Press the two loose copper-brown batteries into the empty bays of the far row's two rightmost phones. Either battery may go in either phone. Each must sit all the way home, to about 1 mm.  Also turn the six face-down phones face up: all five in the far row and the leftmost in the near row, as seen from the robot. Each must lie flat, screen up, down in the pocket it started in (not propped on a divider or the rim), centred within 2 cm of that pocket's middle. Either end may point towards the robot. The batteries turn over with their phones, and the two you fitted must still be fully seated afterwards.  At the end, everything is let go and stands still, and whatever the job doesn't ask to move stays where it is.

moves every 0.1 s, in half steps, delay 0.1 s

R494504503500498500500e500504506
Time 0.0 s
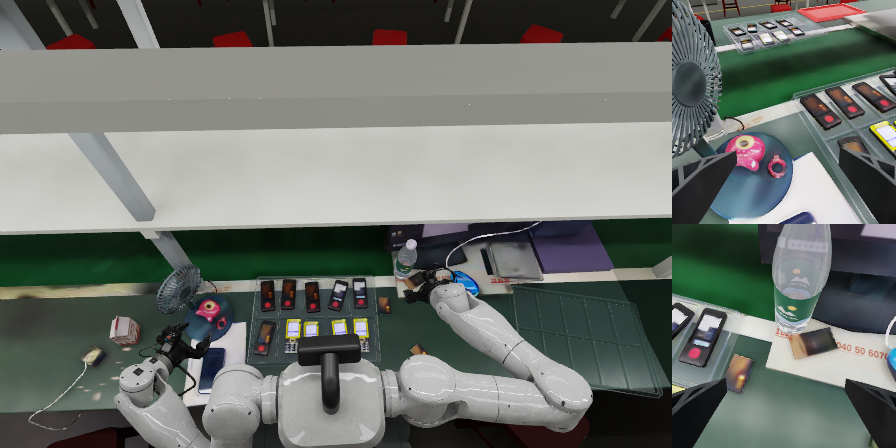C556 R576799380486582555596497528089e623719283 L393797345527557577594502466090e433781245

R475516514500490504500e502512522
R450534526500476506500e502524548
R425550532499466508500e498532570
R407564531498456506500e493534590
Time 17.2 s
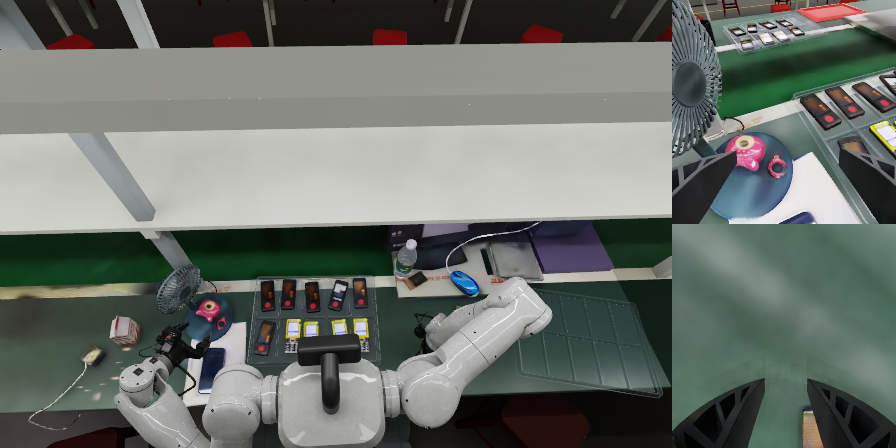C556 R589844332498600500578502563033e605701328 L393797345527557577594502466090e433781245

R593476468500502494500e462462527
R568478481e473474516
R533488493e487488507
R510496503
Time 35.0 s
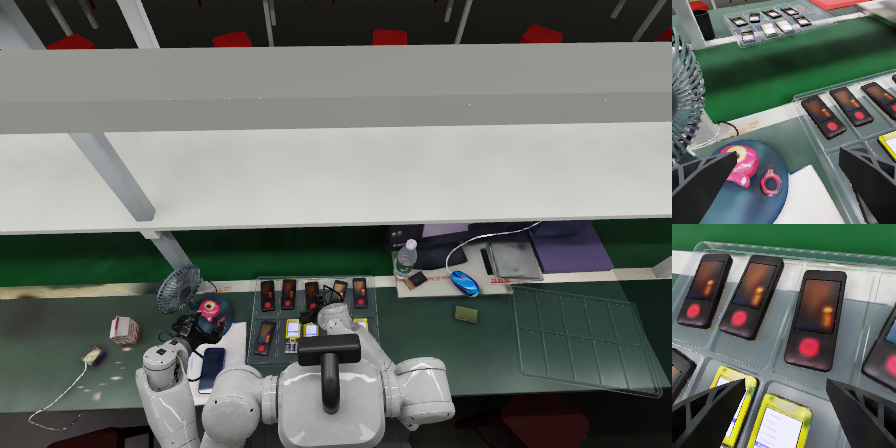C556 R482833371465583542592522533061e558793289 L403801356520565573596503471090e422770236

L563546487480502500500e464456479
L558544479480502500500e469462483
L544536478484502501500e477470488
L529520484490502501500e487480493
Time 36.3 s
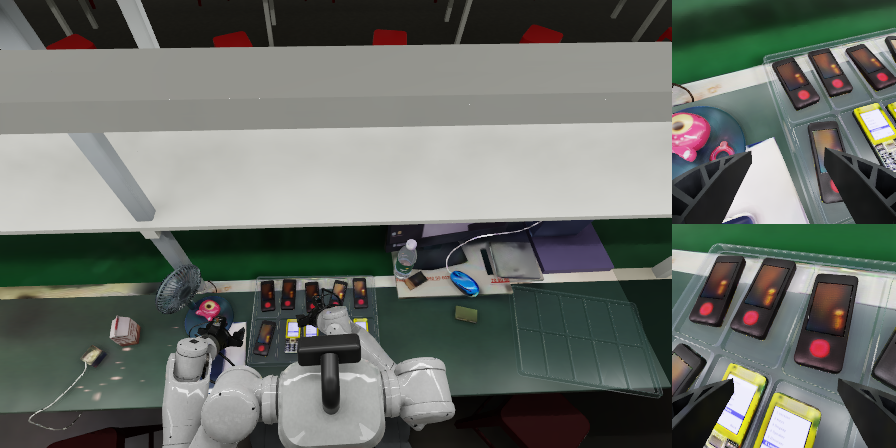C556 R478832368459579545589523539079e564792290 L418813352518579558596499472065e413763234

R488498479516484503500 L517512511490500503500
R484496477514484503500 L517514511490498503500e458490527
R484496481514486505500 L517514511492498505500e425456530
R484496481514486505500e538484521 L520520504488500505500
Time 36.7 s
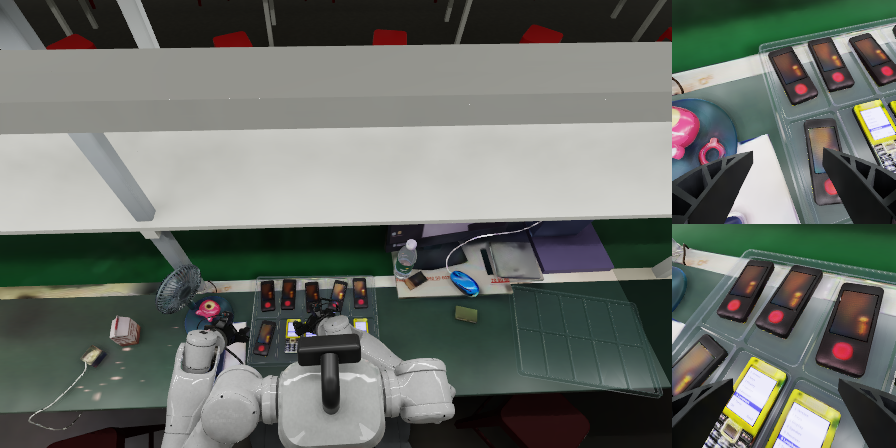C556 R475830364451572549583522551079e574789294 L421816354515583553597499475064e406762240

R486498479514486505500e536484521 L520522500486502505500
R486496479516486505500 L518522503488502505500
R486498479514486503500 L514522505488500505500
R484496479514486503500 L515522507488500503500
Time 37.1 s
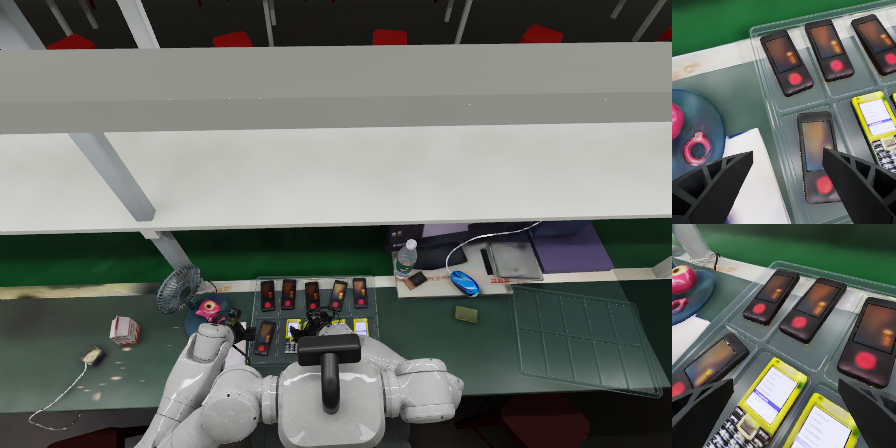C556 R471829360444565551577519561079e579787296 L425820354512588545597499476064e394755249

R484496481514486505500 L515522509490500503500
R484498479514486505500 L513520509490498503500
R486498481514486505500 L515520509490498503500e473492556
R486498481514486505500 L513520511490500505500e477496558
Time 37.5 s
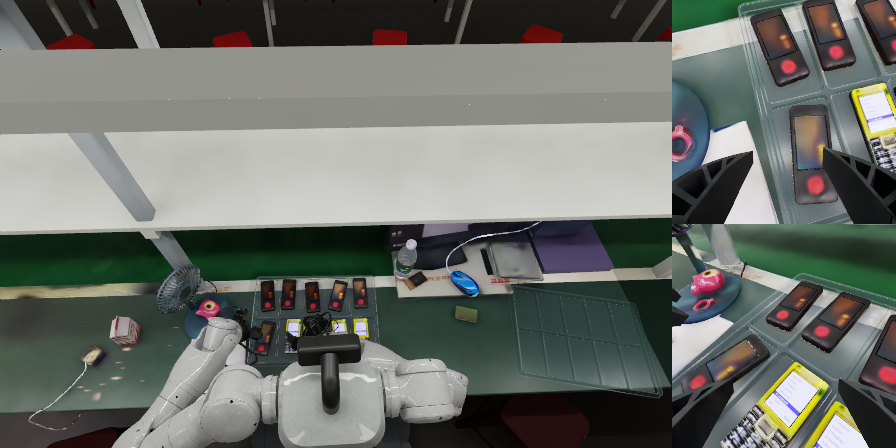C556 R467828356436557551570516570079e583785297 L429825355511592538597498478064e389754258

R495502490508492503500 L507510511494500503500
R493502487508492503500 L507510513496500502500
R487498487512488503500 L511518509492498503500e493506542
R493502487508492501500 L509514509494498502500e487492539
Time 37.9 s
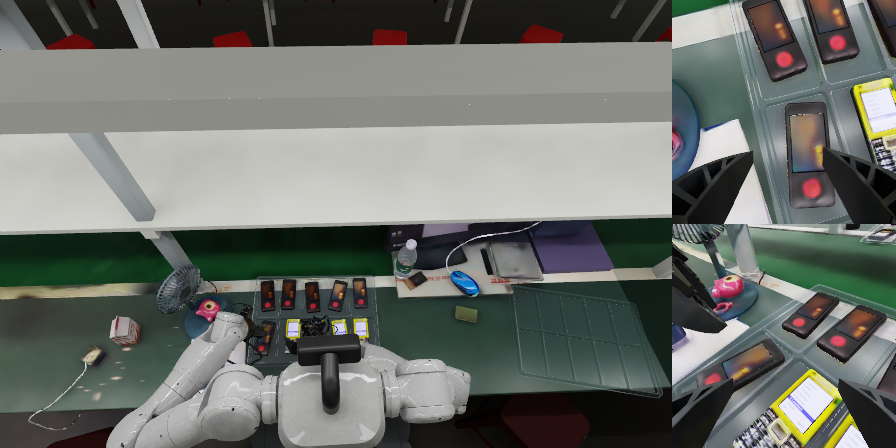C556 R464827353430551550563513576079e584784298 L431829355508595531598498479064e387755266

R495502490508492503500 L505508514496500504500
R491500487510490505500 L507514509494498503500
R493502489508492503500 L515514509e497506532
R493500489508494503500 L511512509496498500500e493496534
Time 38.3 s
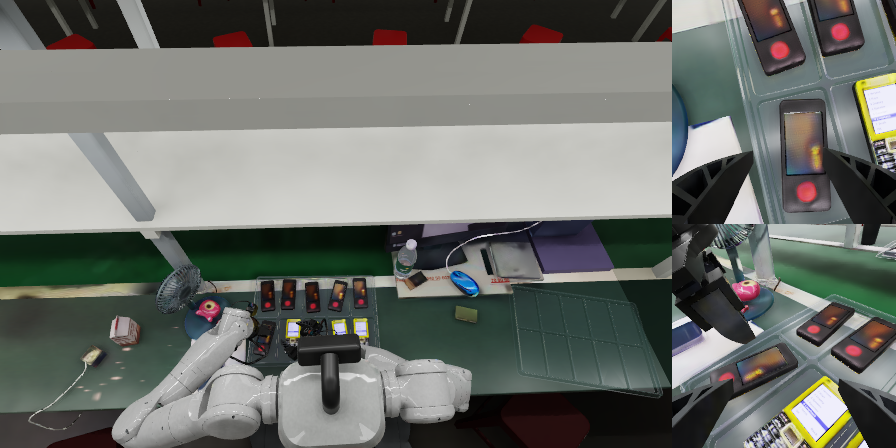C556 R462826350426547548559510580079e585784299 L434832356507596528598499480064e387757272

R493500489508492503500 L503512508494500503500
R493502489508492501500 L505512510494500503500
R494502496506494500500 L509510509e498500530
R495500494506494502500 L509510509496498500500e491488531
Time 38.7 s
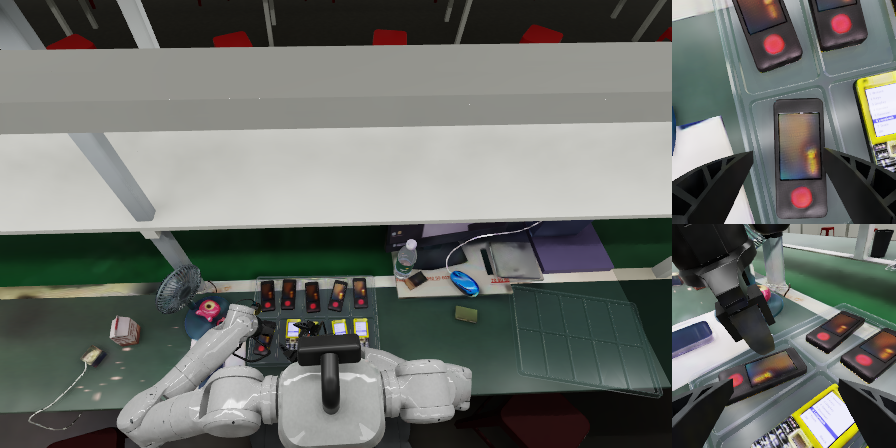C556 R460826348423543547554507584079e586783300 L435835356506597524598499480064e387758277

R495500494506496502500 L499508508
R497502494504496500500 L503506510498498502500
R497500494504496500500 L505508506
R496498496506496502500 L507508507496500500500e494488528
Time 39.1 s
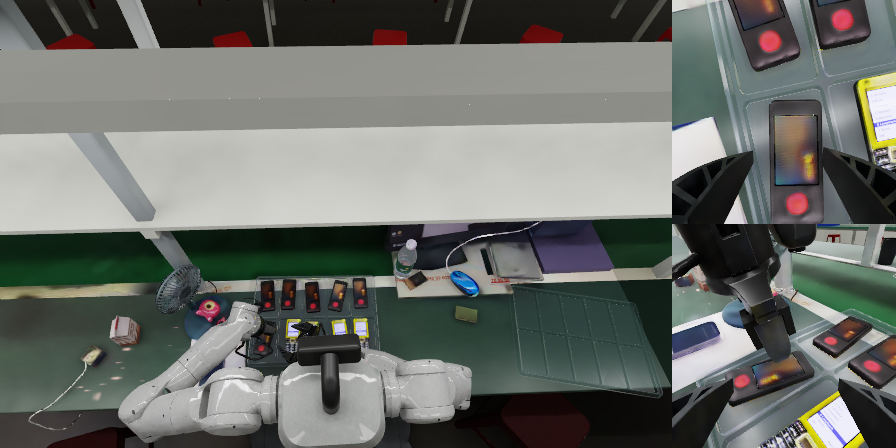C556 R459825347421540546552505585079e586783300 L436837357504598521598500481064e387757281

R496502496504496502500 L504506504e487478531
R500504498 L495500512
R500502498504498500500 L499502508500500502500
R498500498504496500500 L502506504
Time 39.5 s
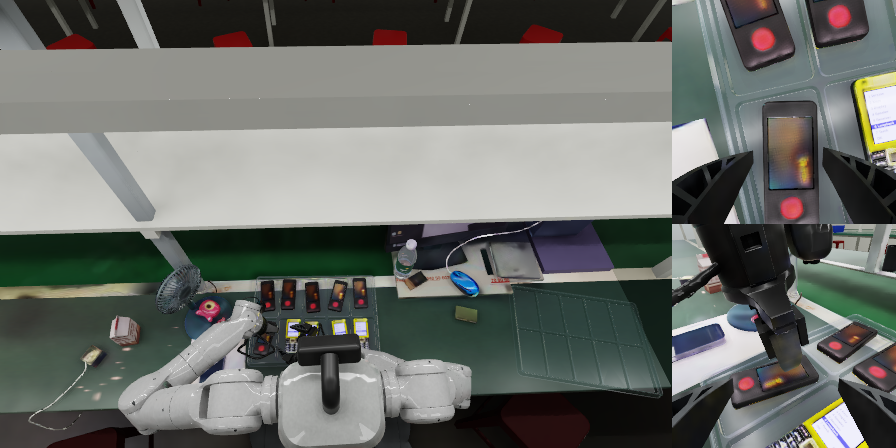C556 R458825346419538545550503587079e586783300 L436838358504598519598500480064e386756285

R498502496504496500500 L506506504498498500500e494486526
R498502498 L504506504e492480529
R498504496502496500500 L495502510498500502500
R498500496504496500500 L499504508
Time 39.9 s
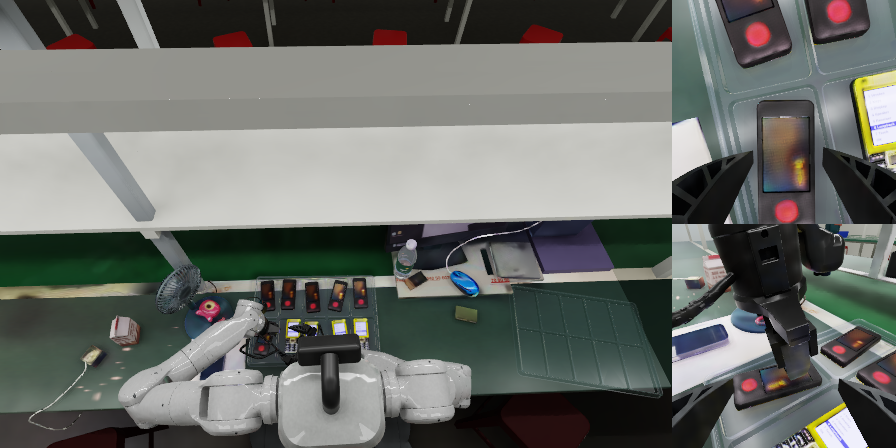C556 R457825345418536544548502588079e586783301 L437839357504598517598500481064e386755288

R498500498 L503506506498500502500
R498502498504498502500 L506506504e500494522
R498500498504496502500 L506506504498498500500e496488524
L495500508
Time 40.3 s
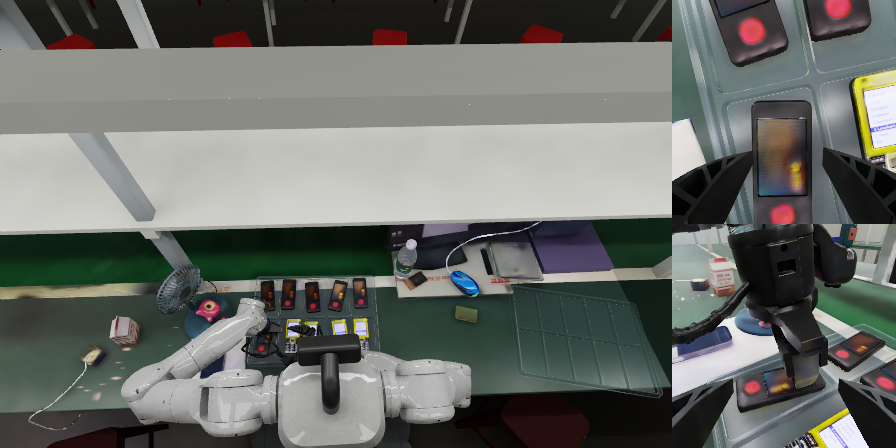C556 R456824344416534543546500589079e586783301 L439841357503599515598499481064e386755290

L495498510
L498498506
hold
hold
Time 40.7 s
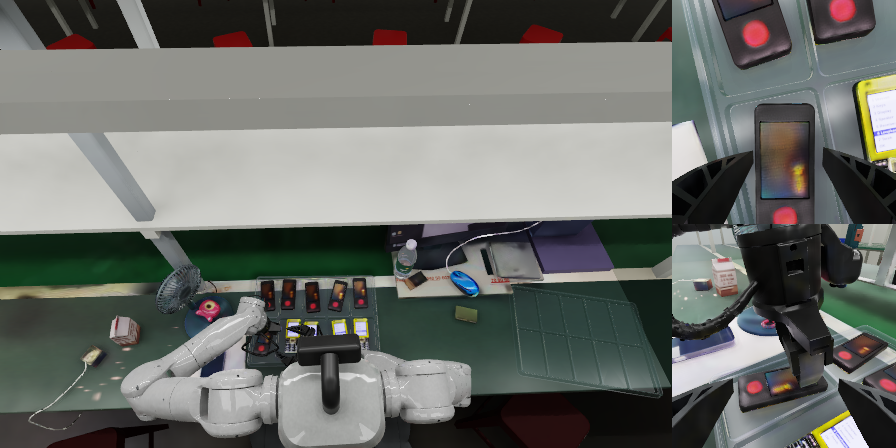C556 R456824344416534542545500589079e586783301 L438841358503599515598500482064e386754291

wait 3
L496512502
L492524503
L494520502
L498520496
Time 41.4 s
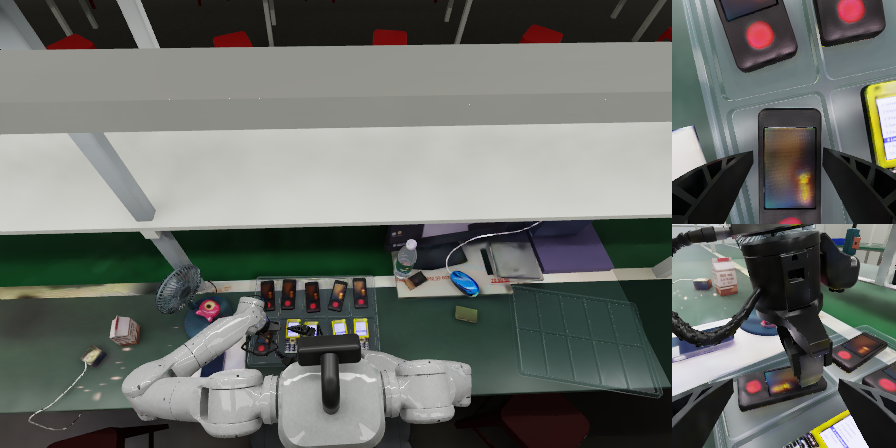C556 R457825344416534542545500589079e586783301 L437843359503599516598500482064e386754292

L500524498e499494512
L500524496e499490516
L494512503
L494504505502502502479
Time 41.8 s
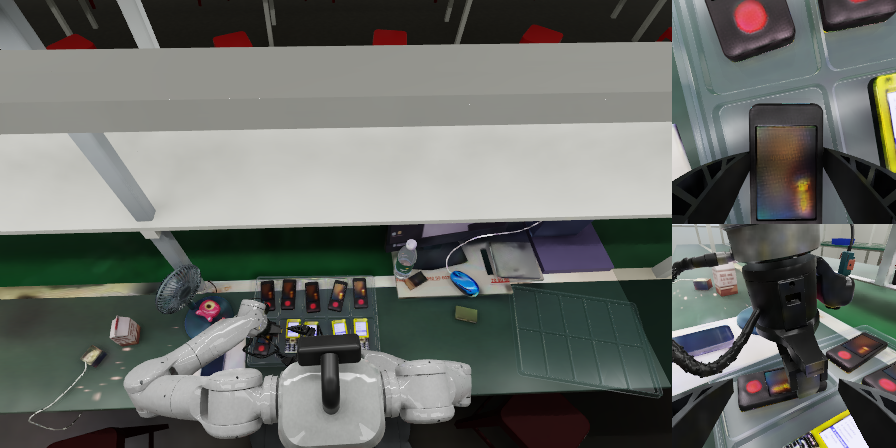C556 R457825344416534542545500589079e586783301 L438848359503599515598500482064e386754293

L496502502500502500479
L498500500500500500488
L498500500500500500490
L498500500500500500490
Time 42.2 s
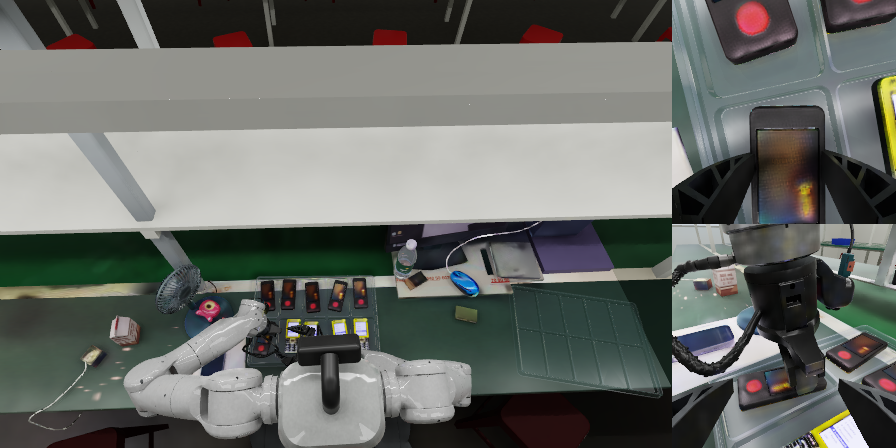C556 R457825344416534542545500589079e586783301 L438848359503599515598499481055e386754294

L498500500500500500490
L498488500
L498478498
L502470498500494500490
L502468498498490500490
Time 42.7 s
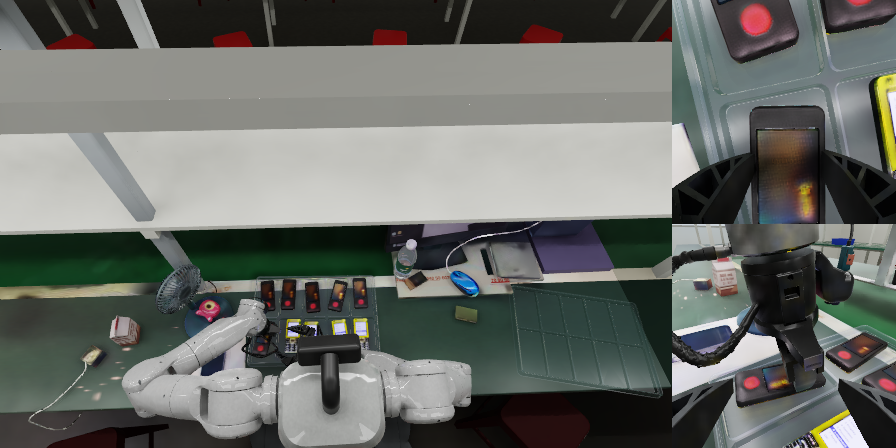C556 R457825344416534542545500589079e586783301 L437845358502599515599500483055e385753294

L506476498494478496490e495486512
L504484500492468495490e499492514
L500488504492466497490
L504490504492466495490
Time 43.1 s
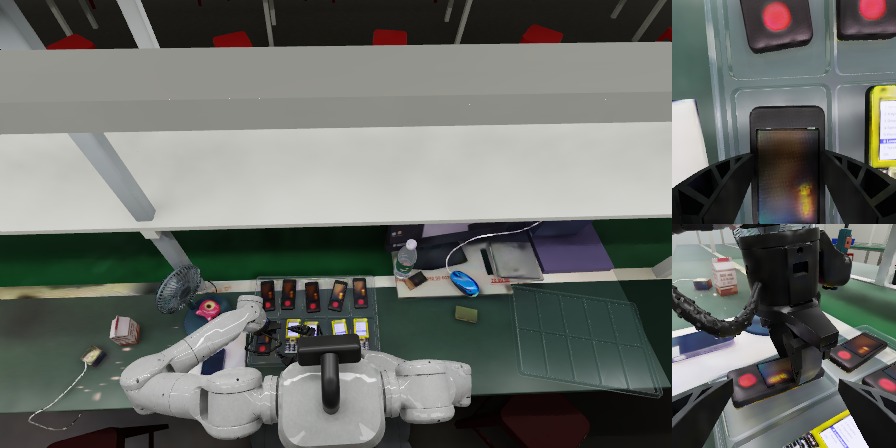C556 R457825344416534542545500589079e586783301 L437841357502600509600498504055e385751295

L506490500493466493490
L504490500492466495490
L504490500492466495490
L506490500493466493490
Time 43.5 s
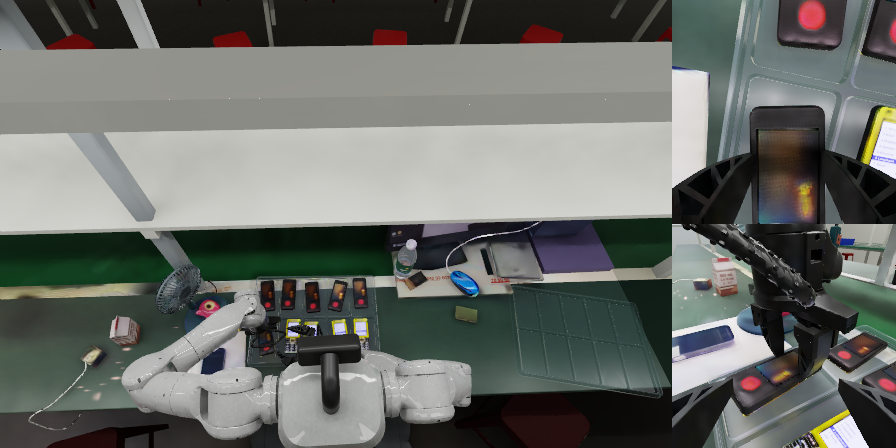C556 R457825344416534542545500589079e586783301 L438840356504600504596495529055e386752296

L504492498492464495490
L504494498490464495490
L506494497491466493490
L504494496490466495490
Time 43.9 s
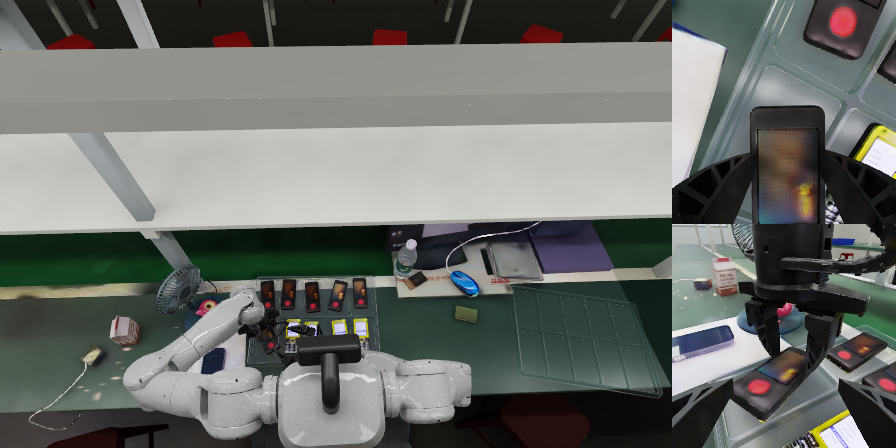C556 R457825344416534542545500589079e586783301 L438838356507600499585494553055e386753296

L504494494490466495490
L506494495490466495490
L504494494490466495490e496488506
L506494495490464495490e494486505
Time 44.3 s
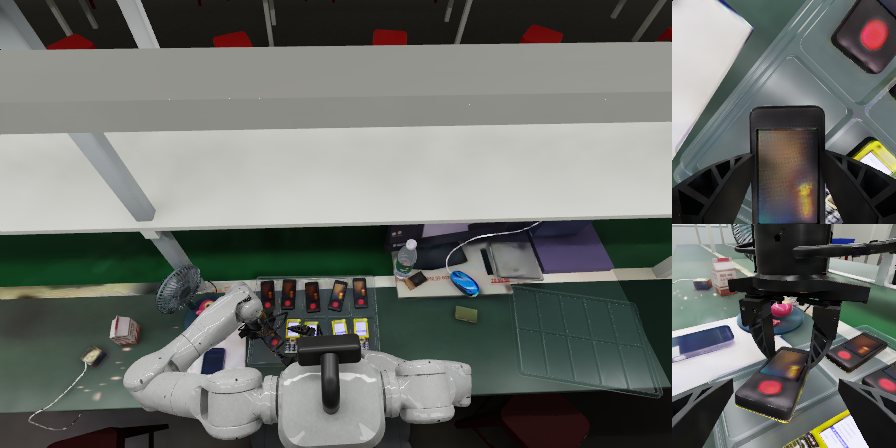C556 R457825344416534542545500589079e586783301 L440837354512599494569496573055e386753296

L500492500492464495490
L502492500492466495490
L503486492494474498490
L507480487494480498490
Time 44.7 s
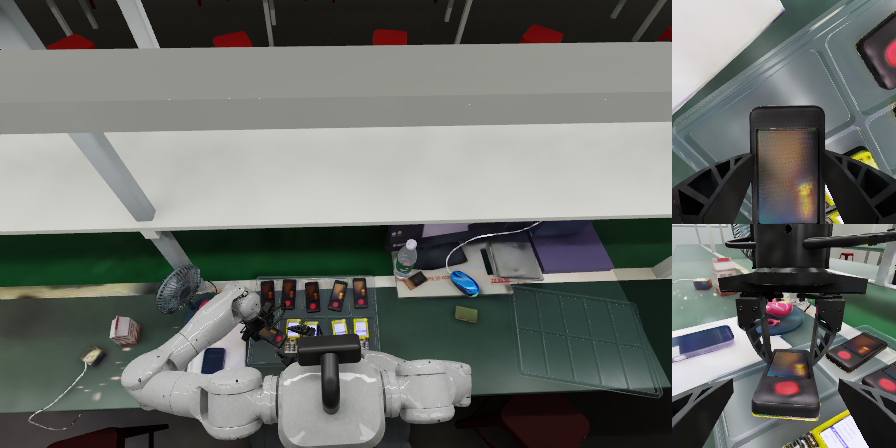C556 R457825344416534542545500589079e586783301 L440835354516598492549499587055e385751296

L511476487496490498490
L513474489
L508482495
L504492500
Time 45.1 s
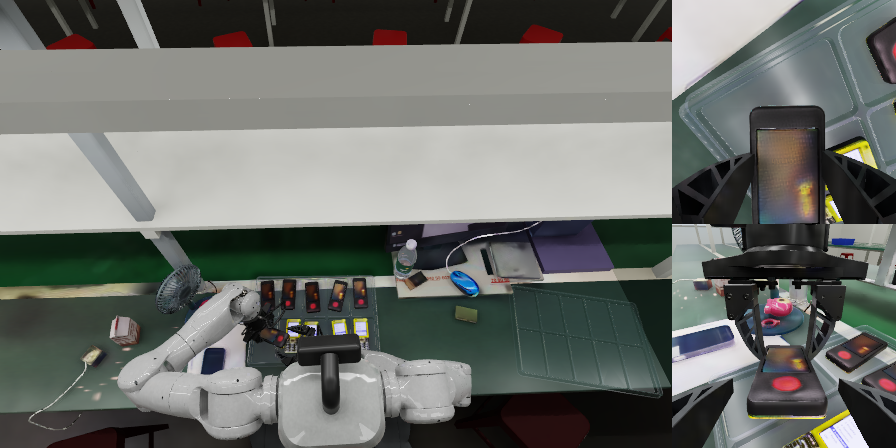C556 R457825344416534542545500589079e586783301 L442831351517598491545500589055e385750296

hold
hold
hold
R500500500498502502479
R500498502496502502479
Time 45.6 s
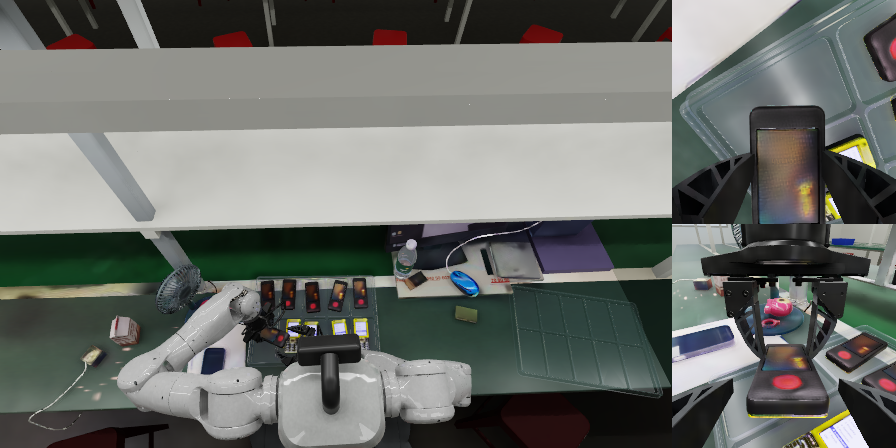C556 R457824344416534543545500589071e586783301 L442831352517598491545500589055e384750296

R500500502496500502473
R498498500498500502484
R498498500498500502490
R498498500498500502490
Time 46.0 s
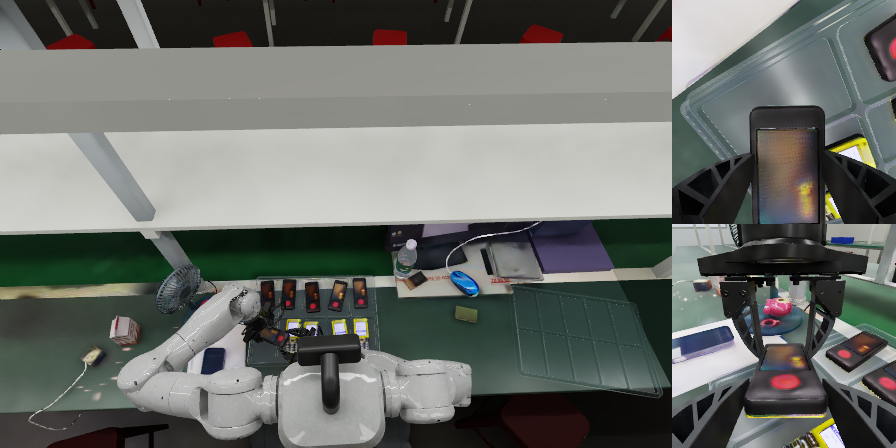C556 R457825344416534542545502589055e586783301 L442831351517598491545500589055e384750296

R498498500500500500490
L500500500500500500516
R500498500504498498490 L500500500500500500516
R500500500536486483490 L500500500500500500511
R500500500565474467490
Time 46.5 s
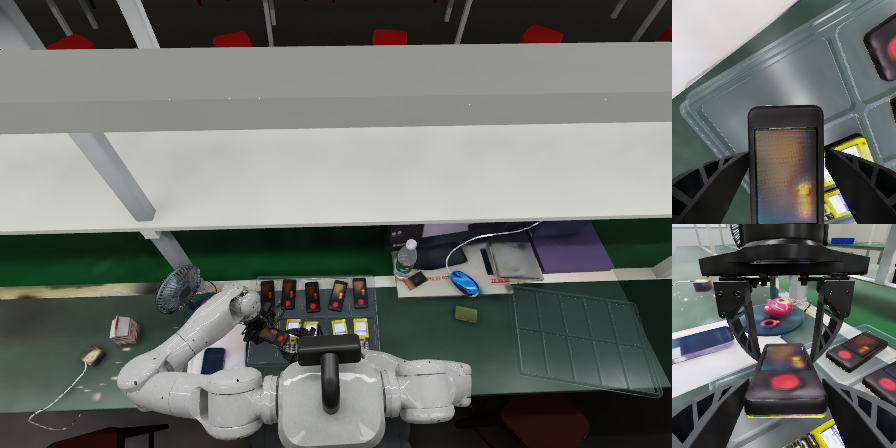C556 R456824344416534542542490590055e586782304 L442831352517598491545500589069e384750296

R500502500582466459490
R502502500590462453490
R502502498592462451490 L500502498
R502502498594462454490
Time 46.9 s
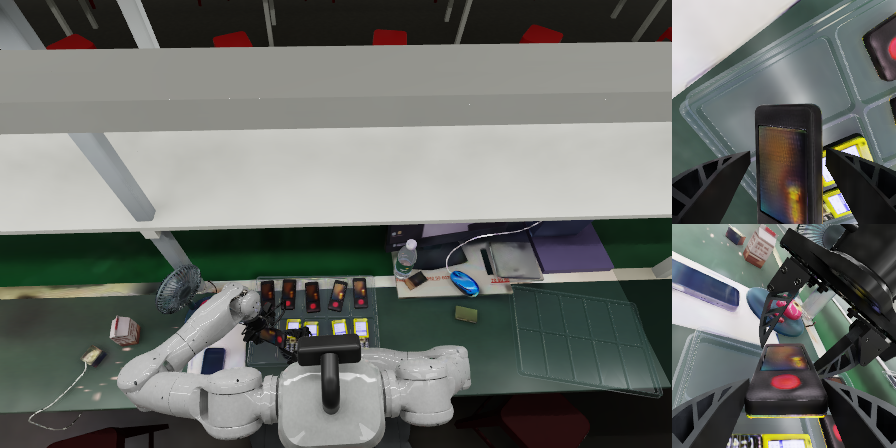C556 R457825345416534543506428570055e585778315 L442831352517598491545500589069e384750296

R498500498594460454490
R500502500592462451490 L500502498498500502500
R498500500594462454490
R498498498594460454490 L500502502e499494508
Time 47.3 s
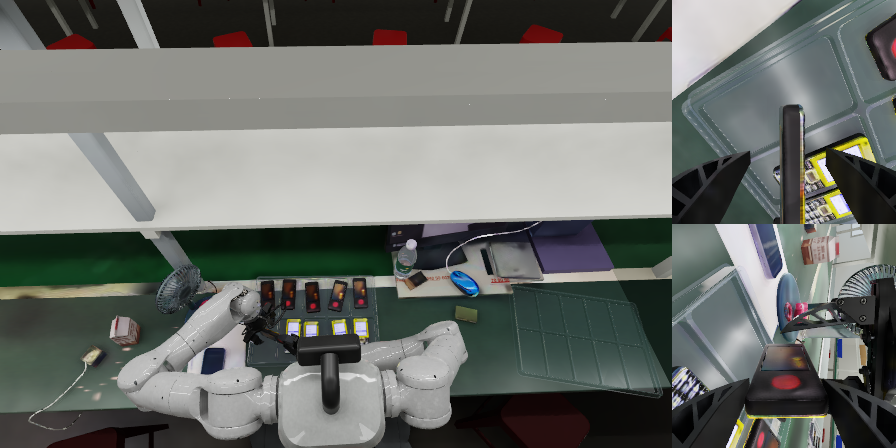C556 R457824345416534543465407505055e580770330 L442831351517598490546501589069e384750296

R498500498594460454490 L498502502e497492508
R498496500594460454490 L496500500
R498498498594460454490e439448557 L500502500498500502500
R496496498594460454490e447456540
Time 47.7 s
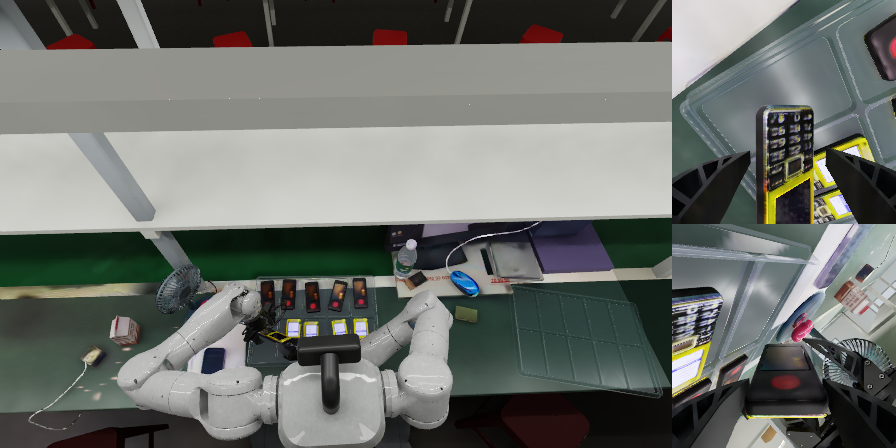C556 R456824344416534542446444437055e568758345 L442831351516598490545502589069e384749297

R500500500586464457490 L502502500500500500495
R496494500579466462490 L500500500500500500495
R498498500544480480490 L500500498498500500476
R498498498512494495490 L500500498498500500479
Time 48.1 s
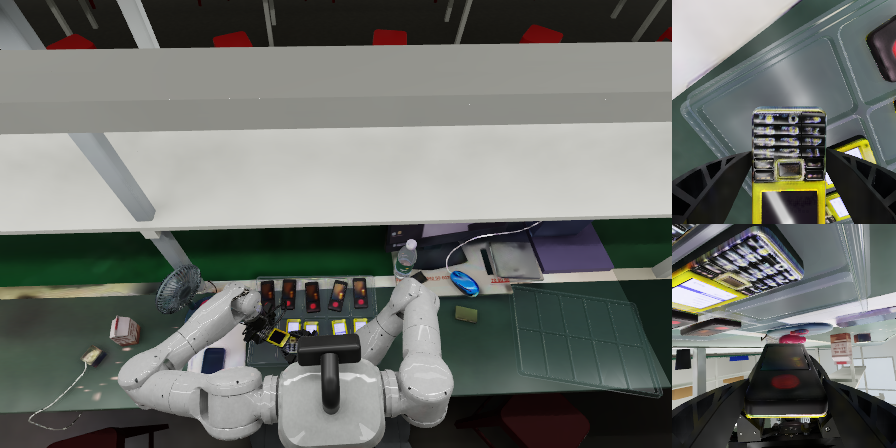C556 R456825344416534542454497411055e560752351 L442831351516598490545502589056e385749297

L500500500500500500488
L502500500500500500490
L500500498500500500490
L500500498500500500489
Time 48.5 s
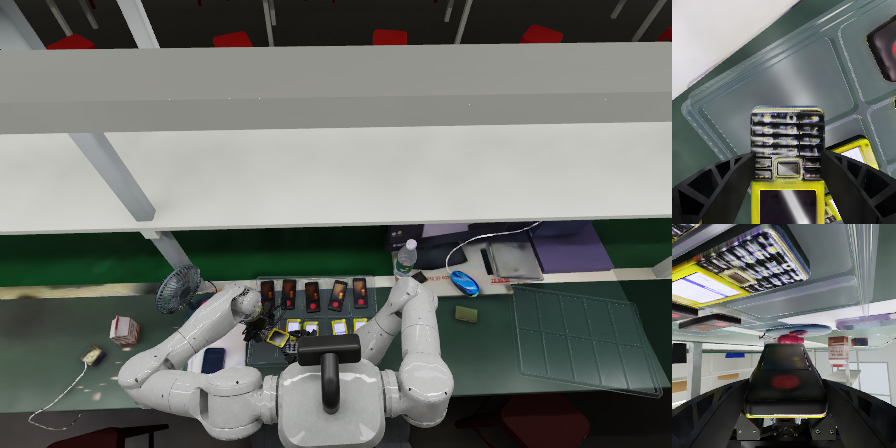C556 R456825344416534543454498411055e558751351 L442831351516598490545502589055e385749297

R500498500500500502526
R502498498500500502526
R502500500500500500519
hold
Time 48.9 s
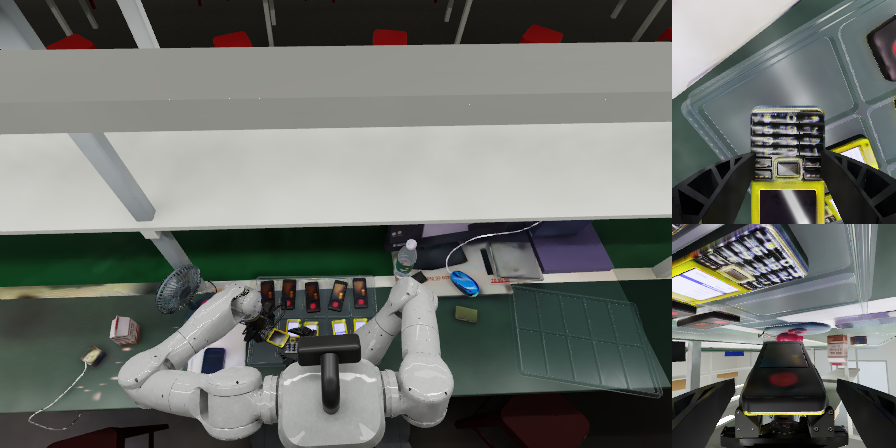C556 R456824344416533542454498411079e559751351 L442831351516598490545502589055e385749297

hold
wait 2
L496510504502508502490
L491522507504516502490
L489526513508526505490
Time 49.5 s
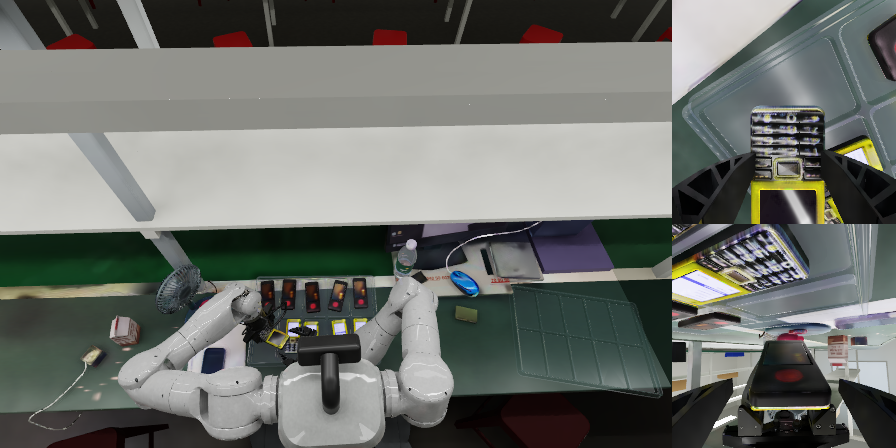C556 R457824344416534542454498411079e559751351 L441834351514598490551502586055e385750297

L489522515511534507490
L495514514512538505490
L497510510512536505490
L499506510511536507490
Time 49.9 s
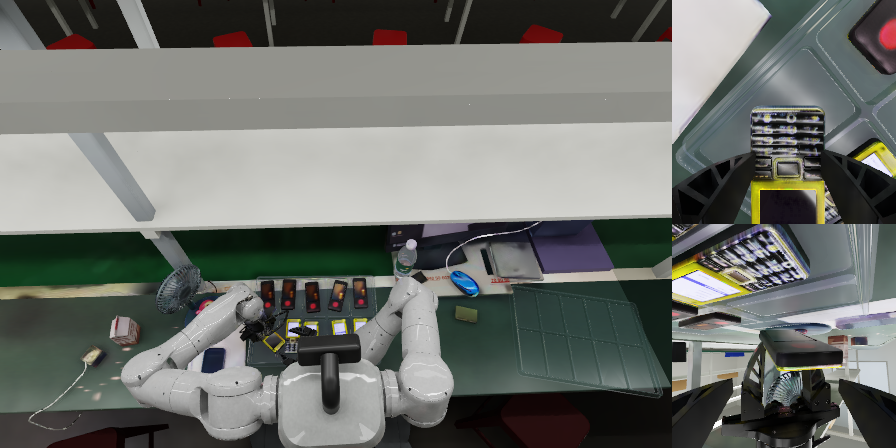C556 R457824344416534543454498411079e559751351 L439837354508600495571498571055e385750298

L499506508511538507490
L499506510512538505490
L499506508512538505490e496488506
L495506510511536507490e496488506
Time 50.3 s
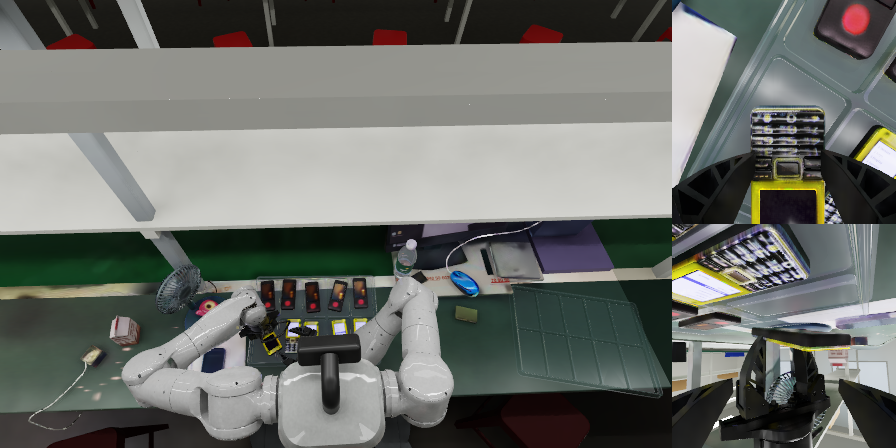C556 R457824344416534543454498411079e559751351 L439839355503600501587496549055e385750298

L493504509511538507490
L495506510511538507490
L496508506511536507490
L498508506511536507490
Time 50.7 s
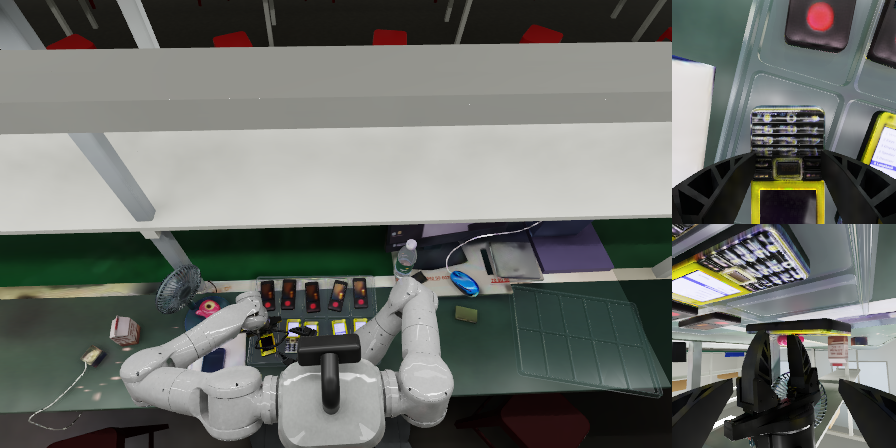C556 R457824344416534543454498411079e559751351 L438840356500600509597498523055e385748298

L498508504511538507490
L498516502508528505490
L496524502504516504490
L494520502502508502490
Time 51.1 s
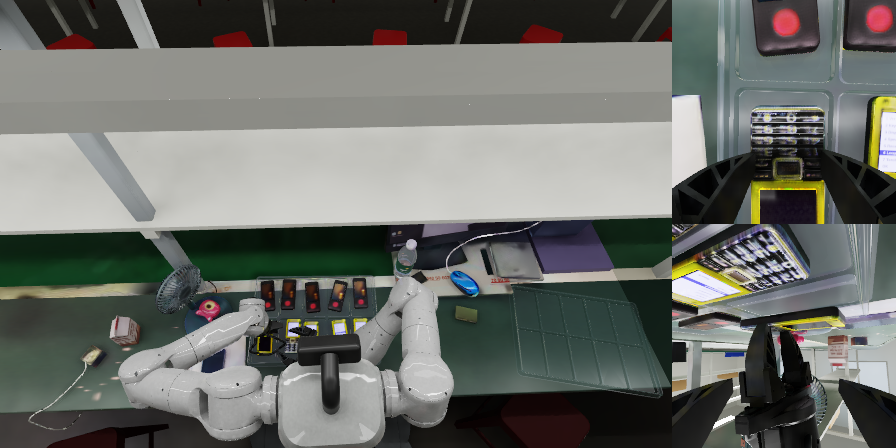C556 R457824344416534543454498411079e559751351 L437843357498599516600501503055e384748297

L500516500
L498518502
L498518502
L500514500
